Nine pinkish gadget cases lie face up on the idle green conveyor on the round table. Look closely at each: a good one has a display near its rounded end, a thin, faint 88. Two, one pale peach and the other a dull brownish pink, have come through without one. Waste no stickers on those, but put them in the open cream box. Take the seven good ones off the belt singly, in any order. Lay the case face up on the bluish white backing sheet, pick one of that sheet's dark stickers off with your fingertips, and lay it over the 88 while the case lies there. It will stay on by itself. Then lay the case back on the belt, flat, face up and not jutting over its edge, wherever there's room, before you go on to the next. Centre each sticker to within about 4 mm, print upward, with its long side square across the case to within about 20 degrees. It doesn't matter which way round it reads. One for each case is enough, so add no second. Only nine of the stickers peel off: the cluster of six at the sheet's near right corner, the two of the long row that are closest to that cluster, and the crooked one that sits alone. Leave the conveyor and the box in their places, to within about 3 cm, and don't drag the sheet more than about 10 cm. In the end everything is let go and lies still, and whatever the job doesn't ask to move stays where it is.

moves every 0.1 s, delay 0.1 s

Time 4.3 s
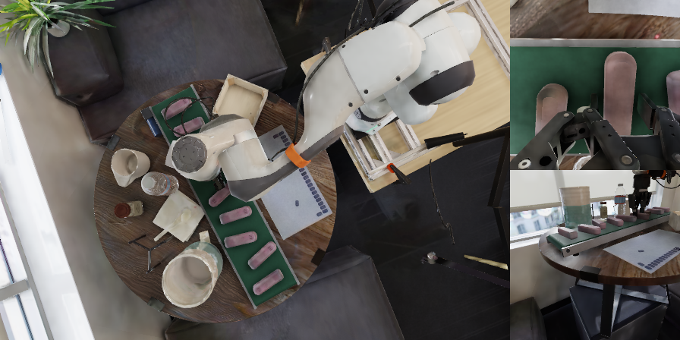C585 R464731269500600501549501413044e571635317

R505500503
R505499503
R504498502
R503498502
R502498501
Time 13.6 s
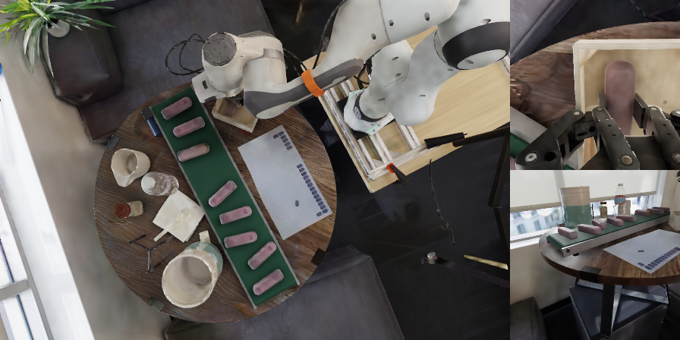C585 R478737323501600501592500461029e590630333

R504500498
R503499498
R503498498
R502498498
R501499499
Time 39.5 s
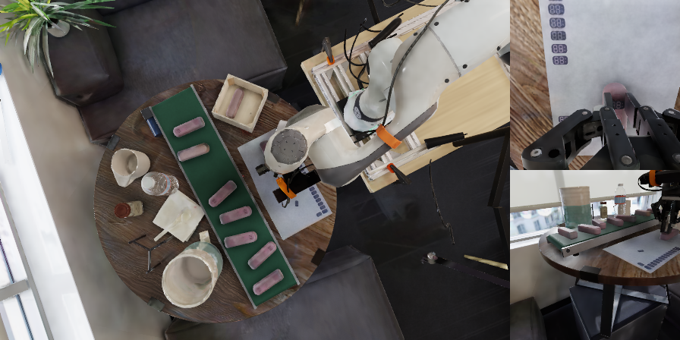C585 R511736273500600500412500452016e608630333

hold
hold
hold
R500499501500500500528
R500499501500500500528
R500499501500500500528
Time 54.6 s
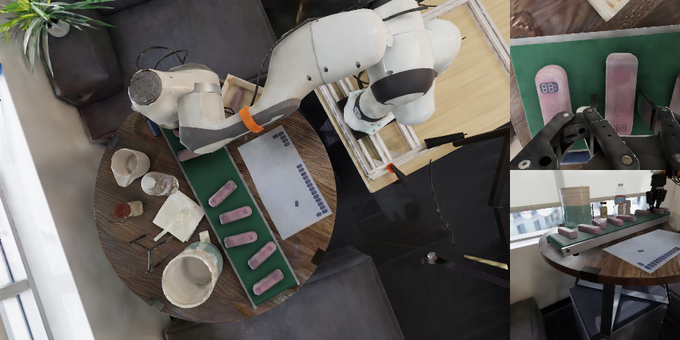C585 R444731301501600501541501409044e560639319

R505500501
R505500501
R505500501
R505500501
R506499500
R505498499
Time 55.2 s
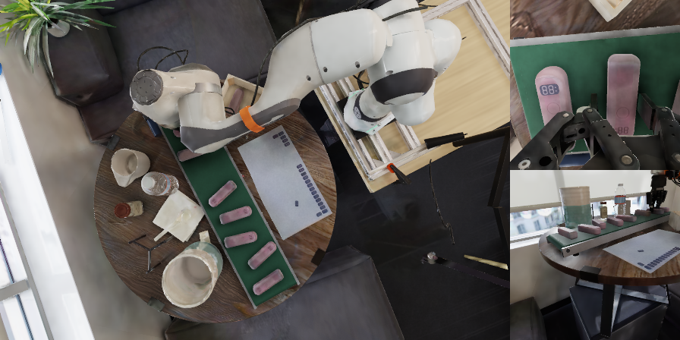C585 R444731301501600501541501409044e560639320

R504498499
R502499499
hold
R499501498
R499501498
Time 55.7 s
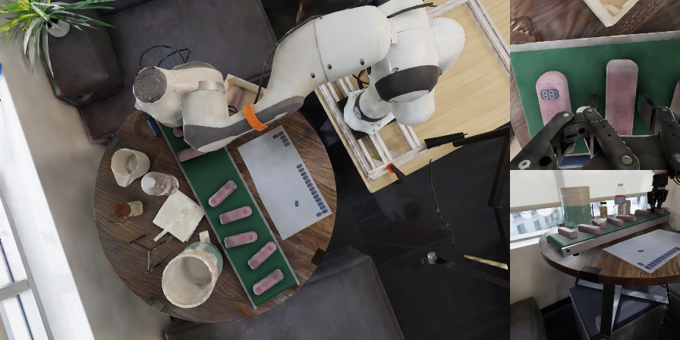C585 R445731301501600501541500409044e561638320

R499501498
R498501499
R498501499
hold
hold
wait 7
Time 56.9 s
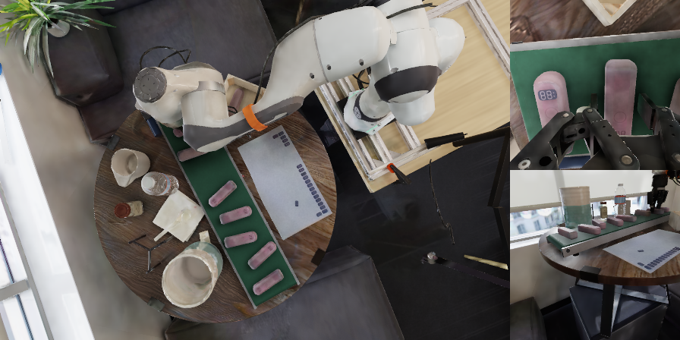C585 R445731301501600500541500409044e561638320

hold
hold
hold
hold
hold
hold
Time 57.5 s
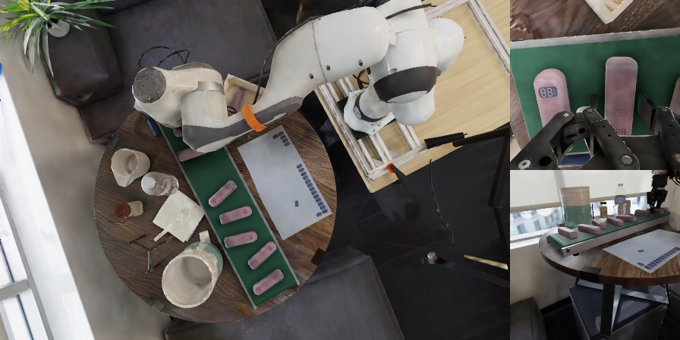C585 R445731301501600500541500409044e561639320

hold
R501499500500501500460
R501499500500501500460
R501499500500501500460
R502499500500501500467
R502494501500501500471
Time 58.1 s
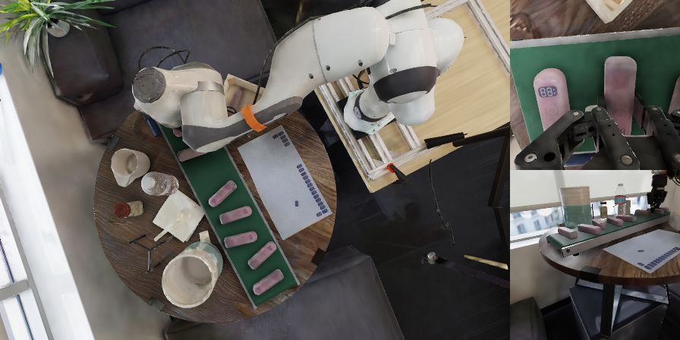C585 R444731301500600500541500409030e561639320

R502488501500501500471
R503475500500502500471
R506464500
R519464497500510499490
R531470494500518499490
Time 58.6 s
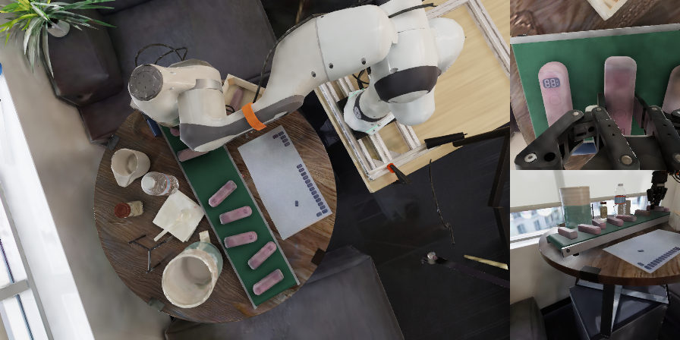C585 R444727300500600500541500409030e561639320

R552481487501531499490
R570491482501540499490
R586497480502548499490
R595499481503553499490
R598499483503555501490
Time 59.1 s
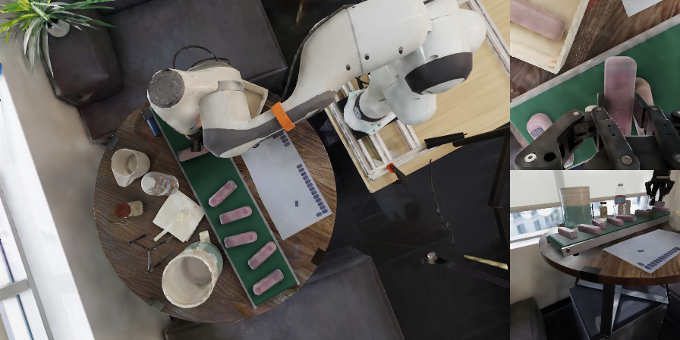C585 R460719292502600498497498400030e574633323

R597500484503556502490
R595506486503556503490
R592513487503556504490
R579528491503548504490
R567540494503541504490
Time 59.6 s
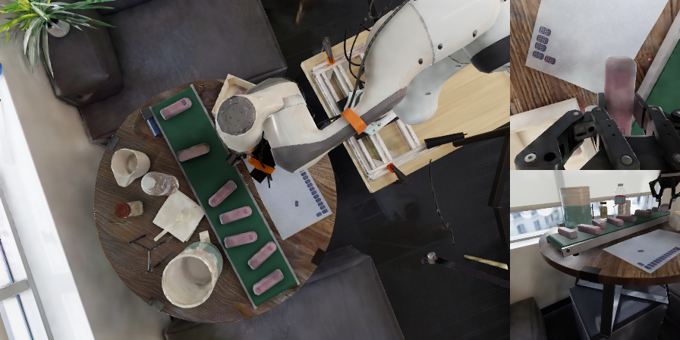C585 R493720282504600498432502426030e597629331

R546549500502528504490
R529553504501519503490
R516545506500511502490
R508535507500507502490
R504522505500504502490
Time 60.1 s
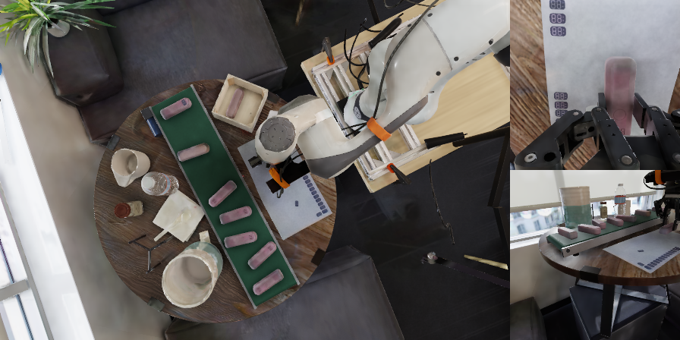C585 R507735279502600500414502449030e606629333

R502513503500503502490
R502507502
R502504502
R502503502
R502503502
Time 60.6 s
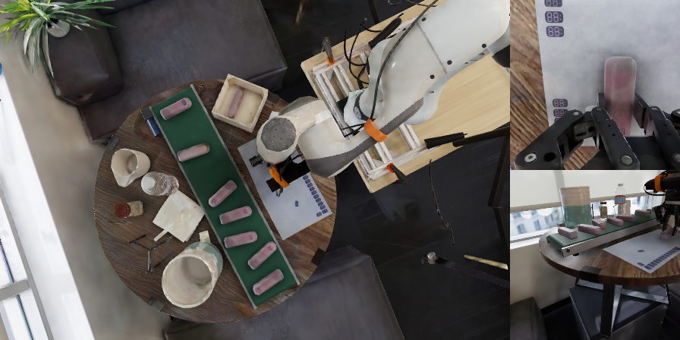C585 R507740280501600500413501451030e605629333

R502503502
R502502503
R502501503
R501499502
R501499502
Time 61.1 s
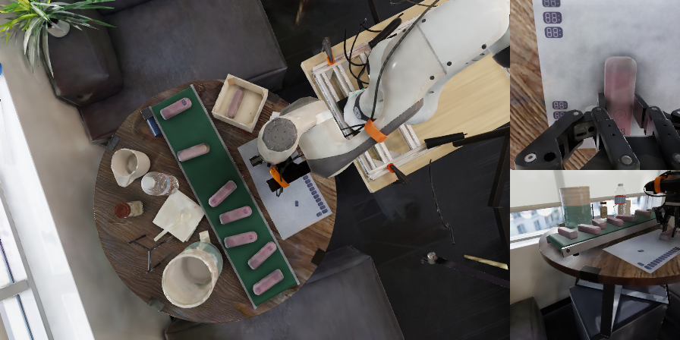C585 R508741280501600500412500452030e605629333

R501499502
hold
hold
hold
hold
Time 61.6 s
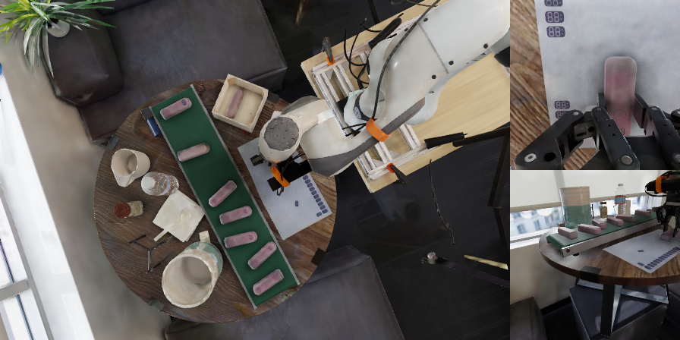C585 R508741281500600500412500452030e606629333

hold
hold
R499500500500499500515
R499500500500499500515
R499500500500499500515
R499500500500499500509
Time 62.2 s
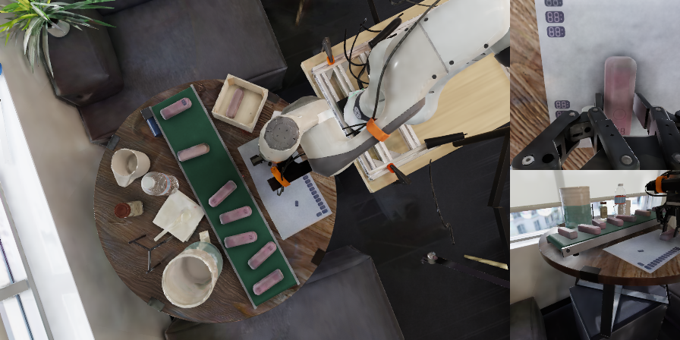C585 R508741281500600500412500452040e606629333

hold
hold
hold
hold
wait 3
R500495500
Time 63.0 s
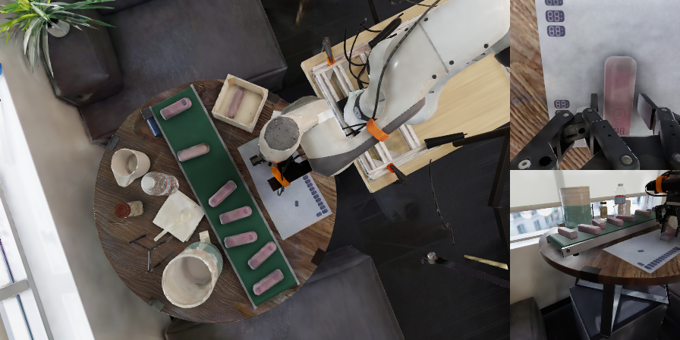C585 R508741281500600500412500452045e606629333

R500490500
R500478500
R501468501
R508469505
R515474508
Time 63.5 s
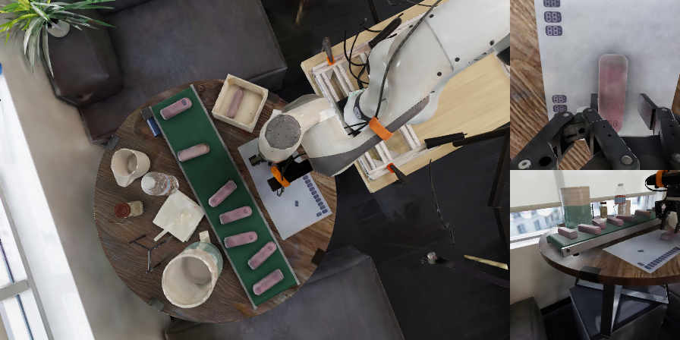C585 R507736280498600499413498452045e608630334

R529484516
R540491523
R543502525
R543509525
R533521519
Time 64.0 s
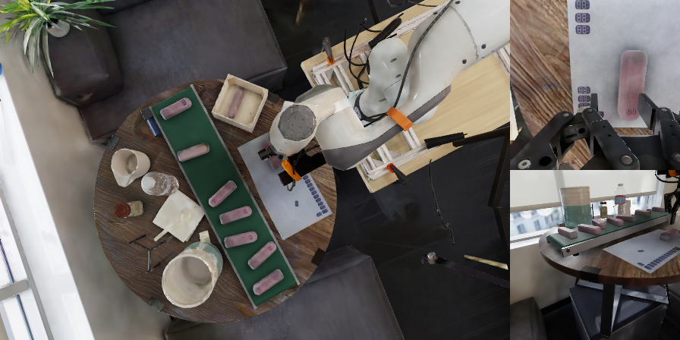C585 R515731285499600500413499451045e617632338

R524530513
R514529507
R507526503
R503516501
R501509499
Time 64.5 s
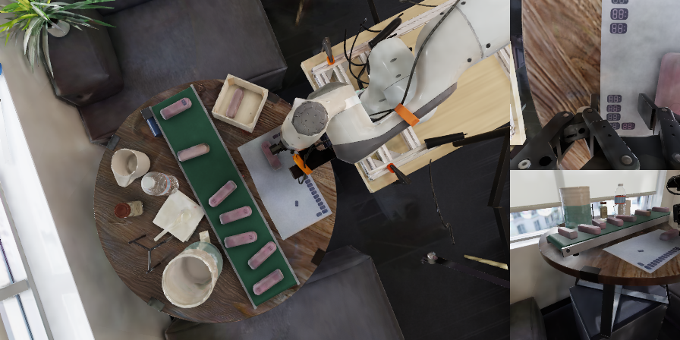C585 R521739289500600501413500451045e623634341

R500505499
R500503499
R500503499
R500503499
R500503499
R500503499
R500502499
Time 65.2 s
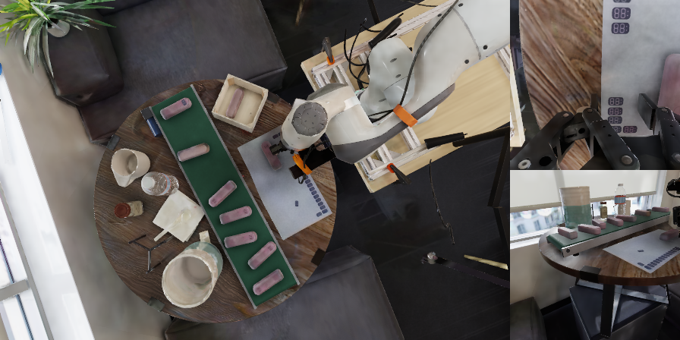C585 R522741289499600501413500451045e622633341

hold
hold
hold
hold
hold
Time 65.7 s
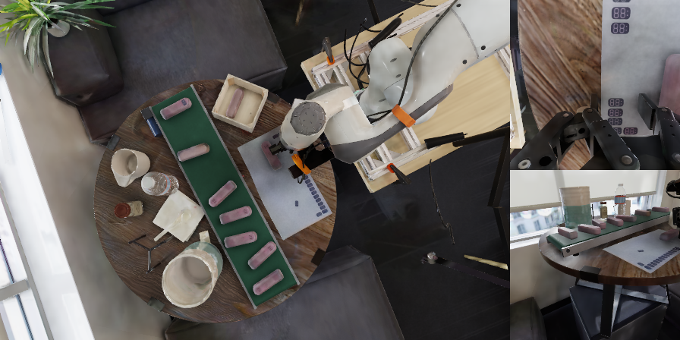C585 R521741289500600500413500452045e622633340

hold
hold
R501500500500501500484
R502500499500501500484
R502502499501500500486
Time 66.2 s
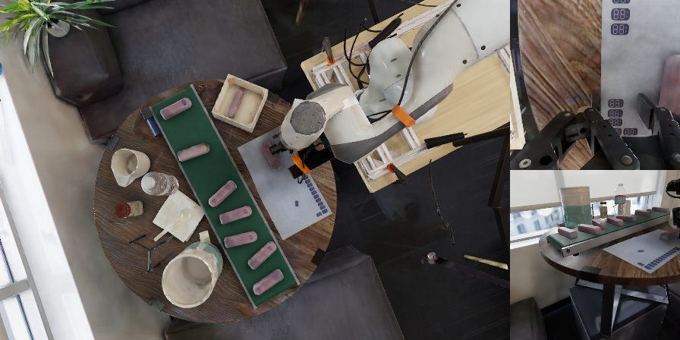C585 R522741289500600500412500452042e622633340

R502504500501500500495
R502506500
R501507499
R501506499
R501504499
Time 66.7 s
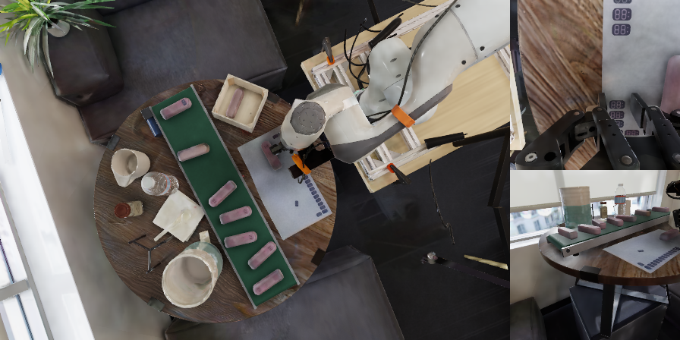C585 R522742289500600499412500452028e622633340

R501503499
R501502499
R501502499
R501502499
R501502499
R501502499
R501502500
R501502500
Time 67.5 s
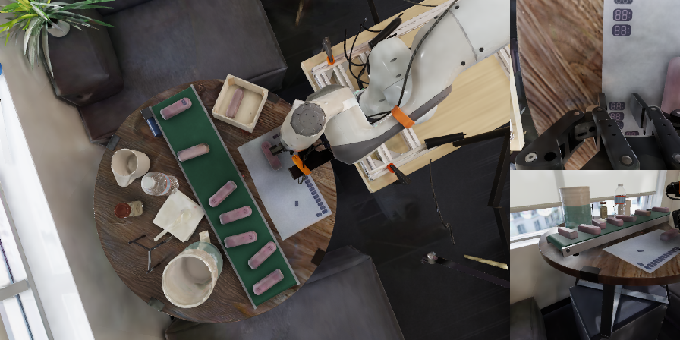C585 R522743288500600500413500451028e621633340

R501502501
R501502501
R501502501500501500472
R501502501500501500472
R501502501500501500474
R501503501500501500483
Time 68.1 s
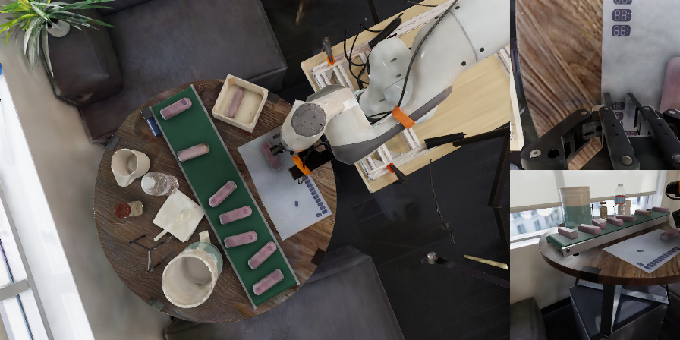C585 R522743288500600500413500452017e621633340

R501503501500501500484
R501502501500501500484
R501502501500500499484
R501502501
R501502501
R501502501
R501502501
R501502501
R501502501
R501498501
R501493501
R501480501
R501468501
R495460501
R489456501
R475464502
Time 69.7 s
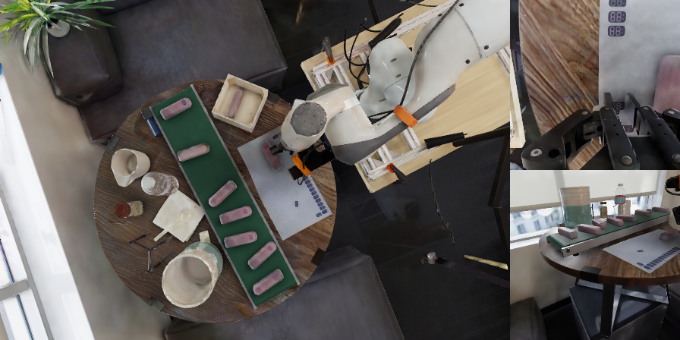C585 R521738288500600500412500452016e622633340

R463474503501501499490
R457483504
R455490505502499497490
R463496505502498497490
R471499505502498498490
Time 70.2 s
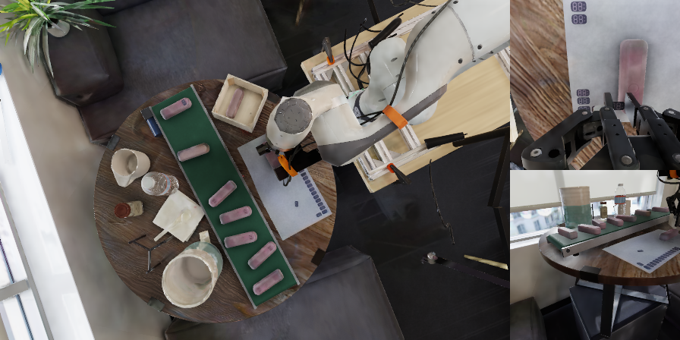C585 R510732286499600499411499454016e616631337

R480502506
R486502506
R489499506
R491495507
R492492507
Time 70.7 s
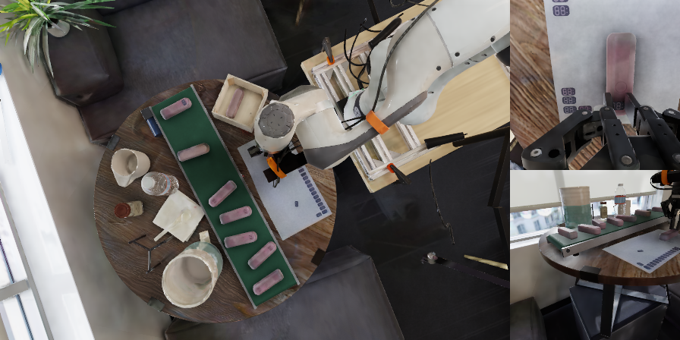C585 R506736286502600500411501454016e608630333

R492491507501497502490
R492491507501497502490
R492491507
R494491506
R496493504
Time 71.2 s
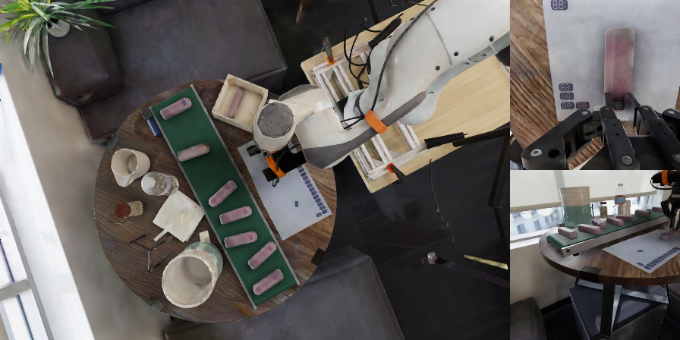C585 R505736287501600500412501453016e608630333

R499495503
R502497501
R503499501
R504499500
R504500500
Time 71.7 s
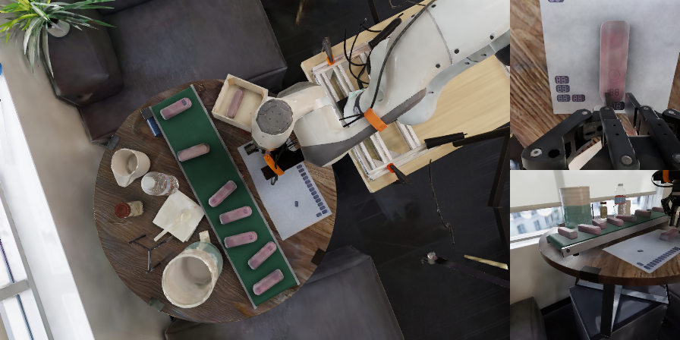C585 R503734288499600500412499452016e608630334

R504500500
R503500500
R502500500
hold
hold
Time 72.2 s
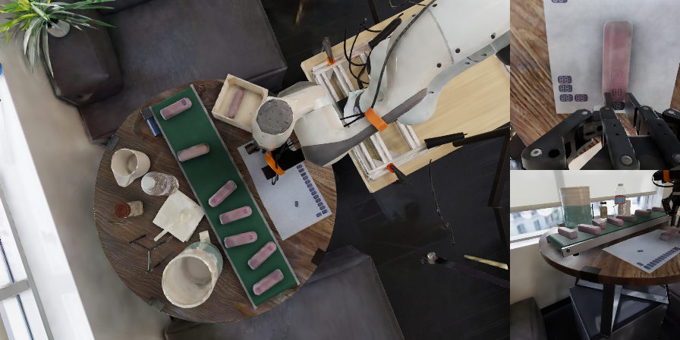C585 R504734288500600501412500452016e609630334

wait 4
R502501496
R503502493
R504504492
R504506492
R503507494
R502508496
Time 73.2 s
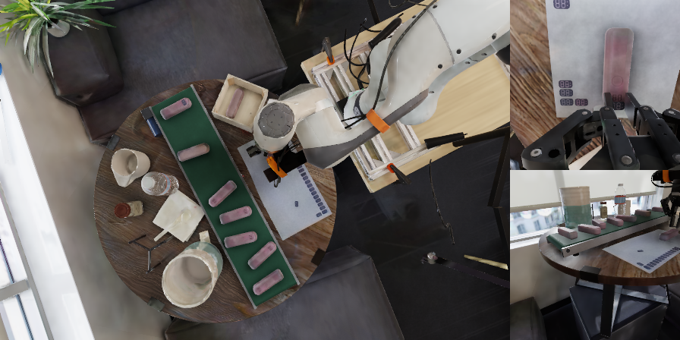C585 R505734286500600501413501450016e608630334

R500507496
R499505496499503500490
R498505496499503500490
R498504495499503501490
R498504495
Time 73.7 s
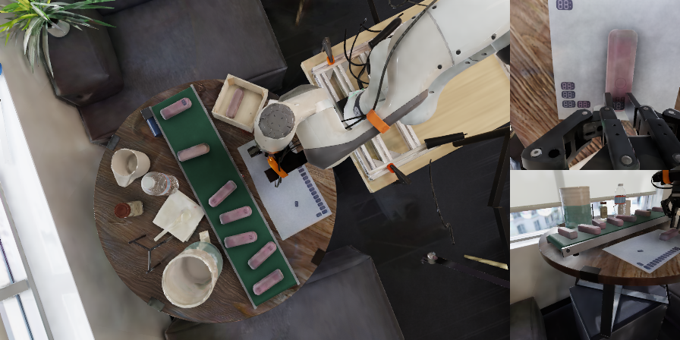C585 R506735287501600501413501451016e608630334

R498504495
R498504496
R498503497
R498502498
hold
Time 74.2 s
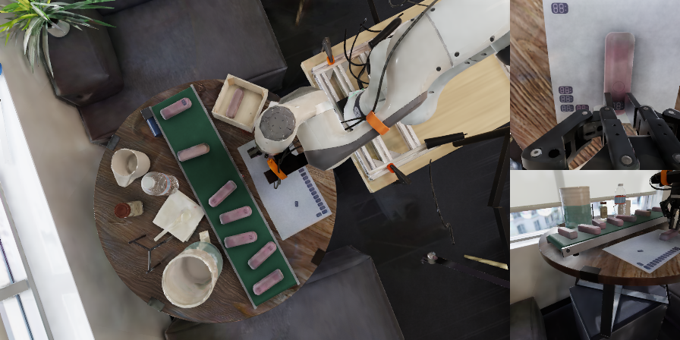C585 R505736286500600501412500452016e608630334

hold
hold
hold
hold
hold
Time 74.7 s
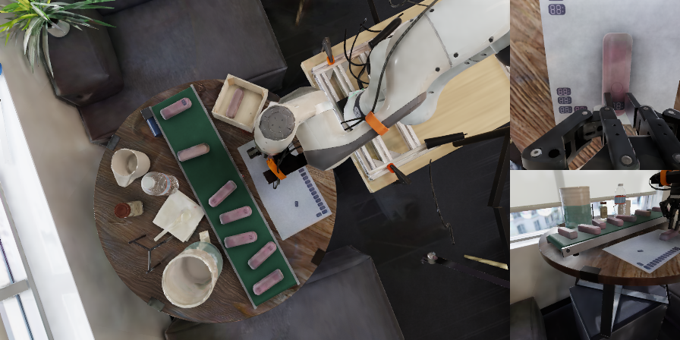C585 R505736285500600500412500453016e608630334

hold
R500499500500499500529
R500499500500499500529
R500499500500499500528
R500499501500499499520
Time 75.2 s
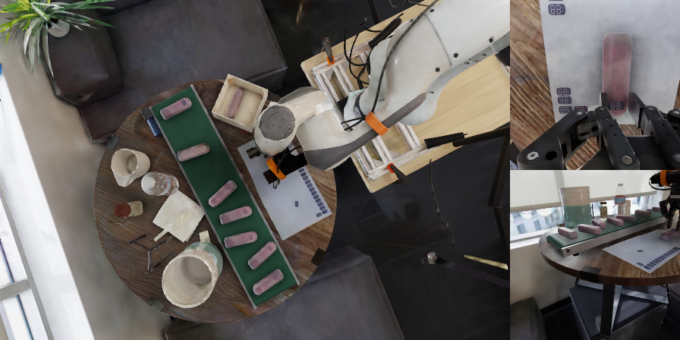C585 R505736285500600500412500453029e608630333

R503504495500499499511
R506509490
R509514485
R510518482
R508515486
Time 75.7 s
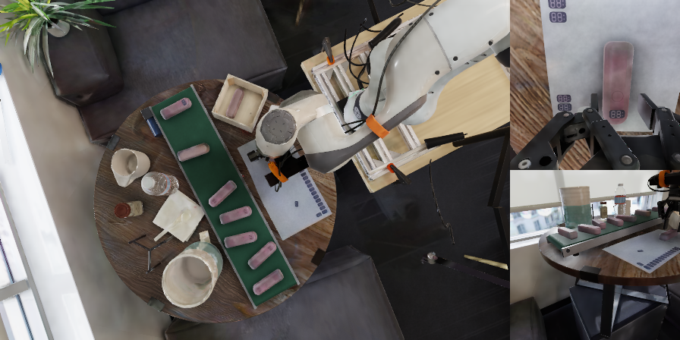C585 R507738283500600500412500452044e607630333

R505510491
R503505495
R502502496
R501502497
R501501498
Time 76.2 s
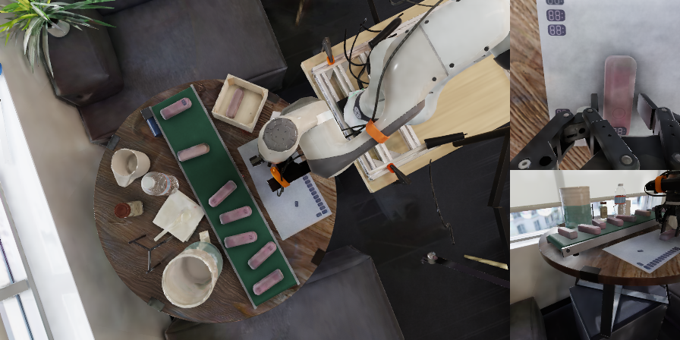C585 R508741281501600500413501451044e606629332

hold
hold
hold
hold
hold
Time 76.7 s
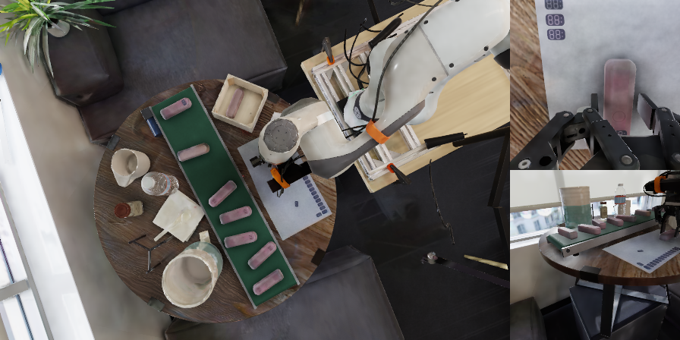C585 R508741280501600500412501452044e606629332

hold
hold
R500500501500500501460
R500500501500500501460
R500500501500500501460
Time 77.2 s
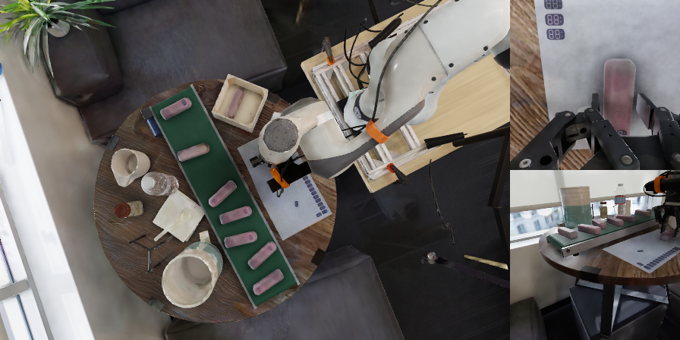C585 R508741280501600500412501453042e606629332

R500500501500500500468
R500499501500500500471
R500499501500500500471
R500499501500500500471
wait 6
R501494500
R501489500
R500474501
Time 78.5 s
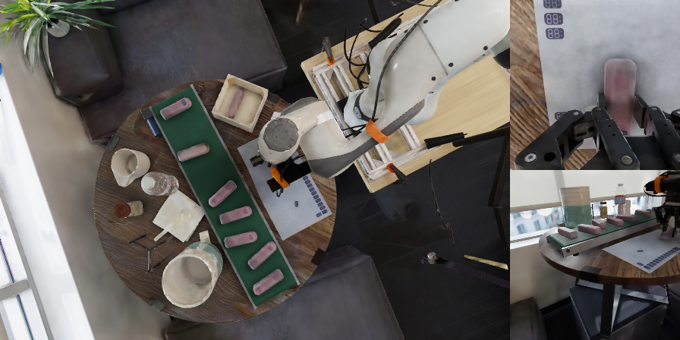C585 R508741280501600500412500453030e606629332

R500461501
R492449504501493499490
R484443506501487499490
R465450513501473499490
R450460518502463498490
